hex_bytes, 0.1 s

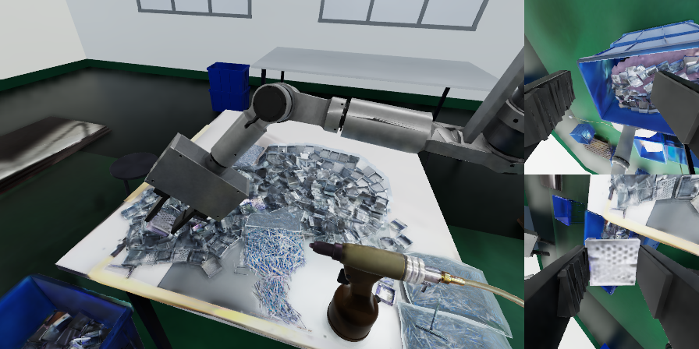R -173 348 327, -64 77 1, 77 64 1, 40. L -763 477 205, 0 91 -43, 45 38 81, 72. Base. Camera 624, 2 59 81, 100 -3 0

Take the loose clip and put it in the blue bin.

8008008008008008009807B69537E675F81D845002800800800
